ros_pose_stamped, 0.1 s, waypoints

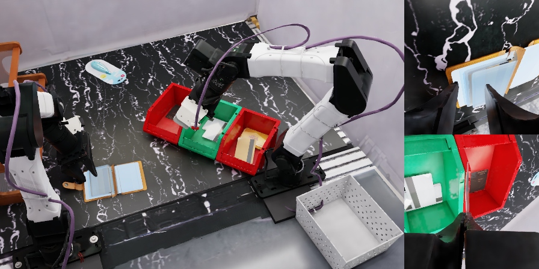R 215 -117 160, 29 38 -88, 60 64 47, 0. L 207 200 24, -7 -35 -93, -13 -92 36, 31. Camera -579 169 964, 63 -24 -74, -36 -93 0
right_pose: {position: {x: 0.2154, y: -0.1173, z: 0.1599}, orientation: {x: 0.350, y: 0.904, z: 0.235, w: 0.067}}
right_gripper: {position: 0.0003}
left_pose: {position: {x: 0.2070, y: 0.2000, z: 0.0235}, orientation: {x: 0.981, y: -0.068, z: -0.022, w: 0.182}}
left_gripper: {position: 0.0309}

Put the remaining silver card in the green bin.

right_pose: {position: {x: 0.2209, y: -0.1837, z: 0.1474}, orientation: {x: 0.370, y: 0.908, z: 0.185, w: 0.063}}
right_gripper: {position: 0.0000}
left_pose: {position: {x: 0.2061, y: 0.1995, z: 0.0157}, orientation: {x: 0.983, y: -0.068, z: -0.018, w: 0.172}}
left_gripper: {position: 0.0296}
